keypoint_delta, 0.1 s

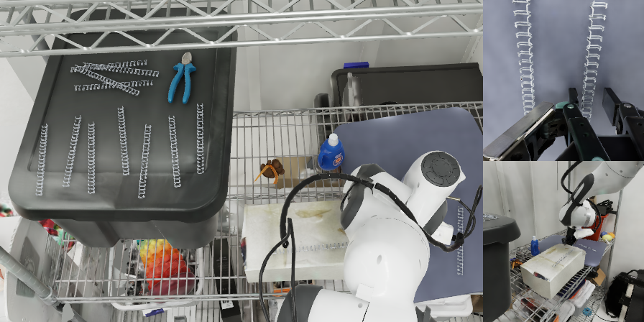R 339 1128 580, 7 96 28, -97 0 26, 31. Camera 1150, -5 84 54, 100 6 0

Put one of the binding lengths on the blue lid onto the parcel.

R499500500507499498498500500
